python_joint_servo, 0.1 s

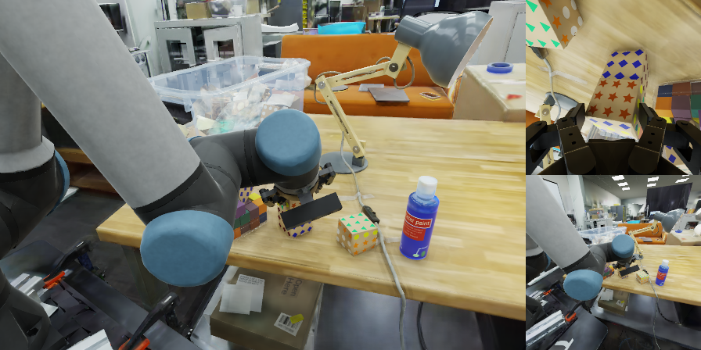R joints -237 -69 135 -163 -45 76, 491 -195 107, 64 31 -71, -65 70 -28, 61. Camera 4 -464 458, 71 52 -48, 56 -82 -6
arm.servo_j([-4.143, -1.205, 2.364, -2.852, -0.791, 1.328])
arm.gripper.move(0.061)

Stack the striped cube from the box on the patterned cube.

arm.servo_j([-4.142, -1.210, 2.363, -2.850, -0.793, 1.329])
arm.gripper.move(0.021)
